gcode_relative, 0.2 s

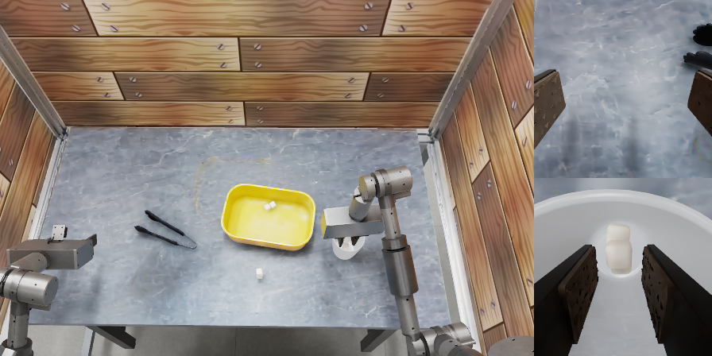R 412 -238 56, 0 0 -100, 10 -99 0, 27. L 373 437 146, 59 -1 -81, 0 -100 1, 78. Camera -34 -44 1188, 49 1 -87, 1 -100 -1

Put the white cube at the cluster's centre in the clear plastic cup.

T1 G91 G1 X-0.2 Y-0.3 Z5.7 A0.0 B0.0 C0.0 S26.1
